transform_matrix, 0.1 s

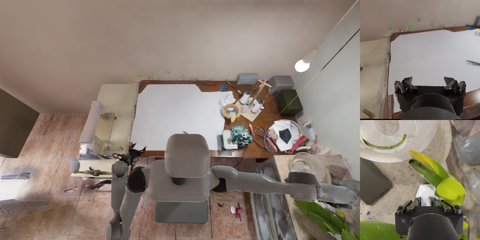R -88 -933 223, -5 -30 -95, -26 -91 31, 23. L 298 326 201, 79 -24 -57, -27 -96 2, 89. Camera -121 -28 1427, 47 3 -88, 2 -100 -2
right matrix: 0.963 -0.265 -0.053 -0.088 -0.268 -0.915 -0.302 -0.933 0.031 0.305 -0.952 0.223; gripper: 0.023
left matrix: 0.549 -0.272 0.790 0.298 -0.137 -0.962 -0.236 0.326 0.825 0.021 -0.565 0.201; gripper: 0.089

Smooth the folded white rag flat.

right matrix: 0.964 -0.261 -0.046 -0.067 -0.263 -0.921 -0.288 -0.927 0.033 0.290 -0.956 0.215; gripper: 0.022
